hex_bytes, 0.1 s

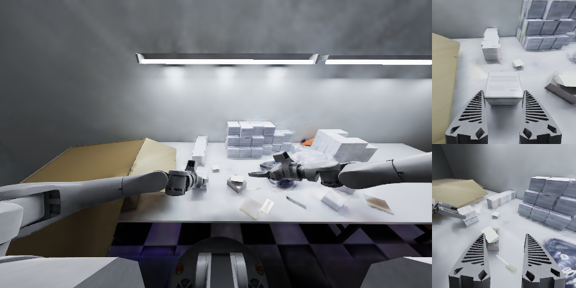R 240 503 558, -54 54 64, 77 0 64, 108. L -106 572 546, 9 71 70, 99 -1 -12, 107. Base. Camera 654, 0 50 86, 100 0 0

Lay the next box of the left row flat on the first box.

80080080080080080018E7F280080D8008008002A4800800800
